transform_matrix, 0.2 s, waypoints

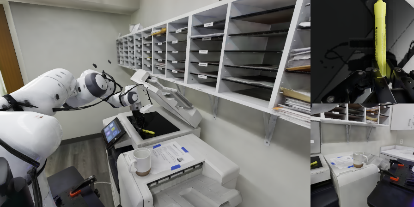R 702 306 32, 7 -24 -97, -96 -29 0, 18. Camera 11 -466 592, 70 64 -32, 68 -74 0
matrix: 0.276 -0.958 0.074 0.702 -0.927 -0.286 -0.244 0.306 0.255 -0.001 -0.967 0.032; gripper: 0.018

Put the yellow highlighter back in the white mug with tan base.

matrix: 0.270 -0.960 0.074 0.701 -0.929 -0.280 -0.243 0.307 0.254 -0.003 -0.967 0.034; gripper: 0.000
